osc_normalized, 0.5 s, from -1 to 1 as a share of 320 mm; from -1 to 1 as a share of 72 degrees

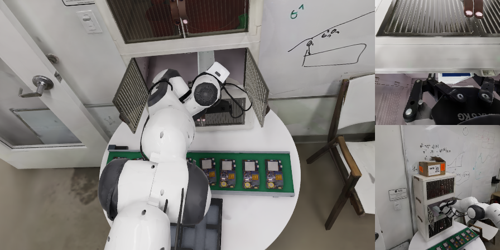R 896 -28 306, 73 11 -68, -15 99 0, 87. Camera 166 -185 1166, 50 20 -84, 14 -98 -15

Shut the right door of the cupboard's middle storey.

[-0.170, -0.027, 0.171, -0.003, -0.002, 0.000, -0.99]
